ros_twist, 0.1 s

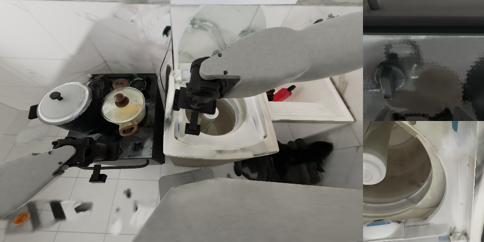R 389 -40 185, 30 -5 -95, 31 95 5, 88. L 312 306 36, 16 -5 -99, 16 99 -3, 44. Base. Head -12 66. Camera 173 45 555, 41 -8 -91, -18 -98 1

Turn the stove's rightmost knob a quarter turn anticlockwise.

right_twist: {linear: {x: 0.000, y: 0.000, z: 0.000}, angular: {x: 0.00, y: 0.00, z: 0.00}}
right_gripper: {position: 0.090}
left_twist: {linear: {x: 0.032, y: -0.022, z: -0.023}, angular: {x: -0.01, y: -0.10, z: 0.07}}
left_gripper: {position: 0.044}
cmd_vel: {linear: {x: 0.000, y: 0.000}, angular: {z: 0.00}}
head: {pan: 0.00, tilt: 0.00}
